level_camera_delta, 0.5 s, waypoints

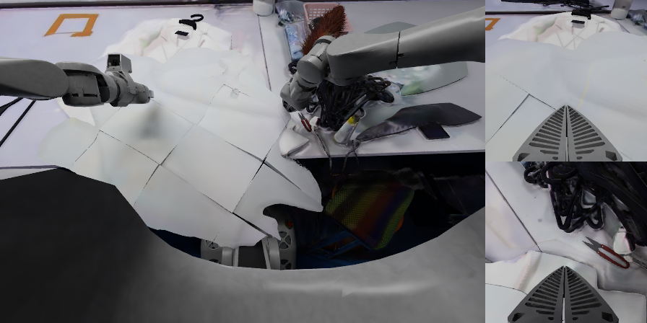R 179 582 582, 0 90 43, 77 28 -58, 0. L -349 510 586, -2 71 71, 100 0 2, 0. Base. Head 0 60. Camera 653, 0 87 50, 100 1 0

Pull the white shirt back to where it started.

R496502484499498500500 L500500500500500500500 B500500500 E500498
